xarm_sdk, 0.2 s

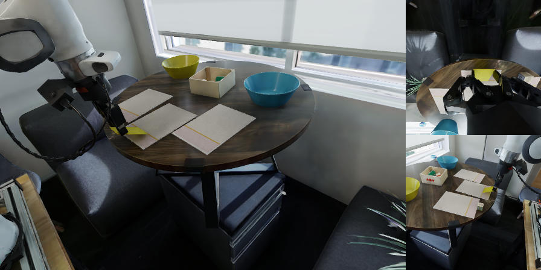R 384 -29 56, 11 -2 -99, 0 100 -2, 59. Camera 232 -584 382, 51 62 -60, 71 -69 -11
arm.set_servo_cartesian([383.5, -28.6, 56.0, -178.7, 6.4, 180.0])
arm.set_gripper_position(567)

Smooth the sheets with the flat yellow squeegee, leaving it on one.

arm.set_servo_cartesian([347.0, -21.7, 80.2, -180.1, 6.0, 179.7])
arm.set_gripper_position(180)
